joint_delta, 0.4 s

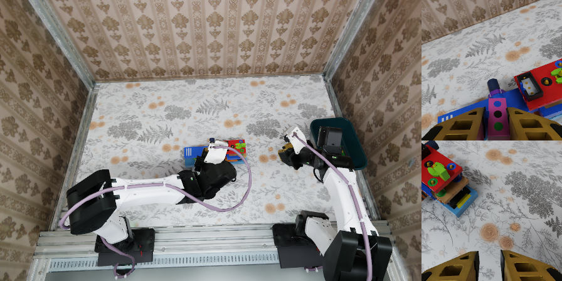R joints -13 57 36 -34 -36 -39, 260 -254 149, 57 48 -67, 65 -76 0, 19. L joints -73 92 53 -5 -54 -23, 259 -7 163, 90 -12 -42, -23 -95 -22, 17. Camera -138 -9 939, 49 1 -87, -3 -100 -2

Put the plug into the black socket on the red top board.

R500499500500500500499 L481582511706356445484
